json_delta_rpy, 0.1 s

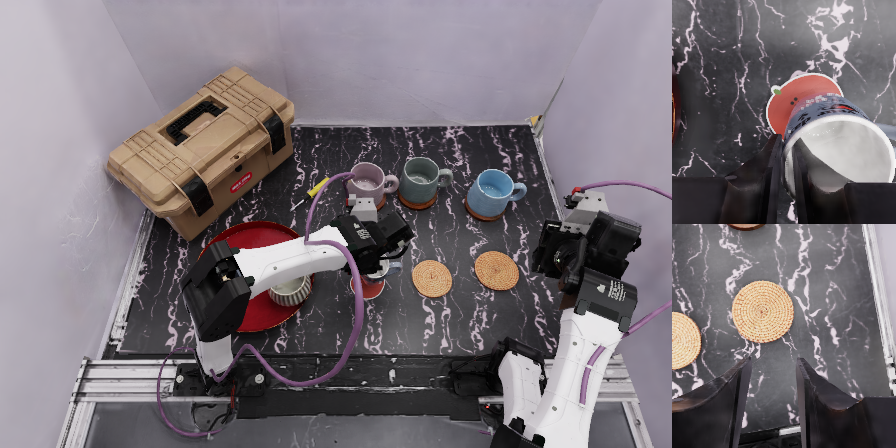R 191 -368 225, 75 -16 -64, -21 -98 0, 35. L 233 -7 99, 51 0 -86, 4 -100 2, 7. Camera -172 28 947, 52 2 -86, 0 -100 -2

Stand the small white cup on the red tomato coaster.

{"left": {"position": {"x": 0.1, "y": -0.2, "z": 0.5}, "rotation": {"roll": 0.1, "pitch": -0.2, "yaw": -0.1}, "grip": 0.00}}
